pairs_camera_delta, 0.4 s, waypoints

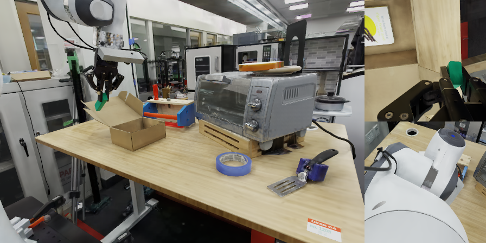R -277 -83 709, -22 90 37, -70 11 -70, 15. Camera 320, -6 -95 -30

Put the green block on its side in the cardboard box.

position x=+47 y=+20 z=+43 rotation rx=+4.1 ry=-1.8 rz=+4.8 grip=-15
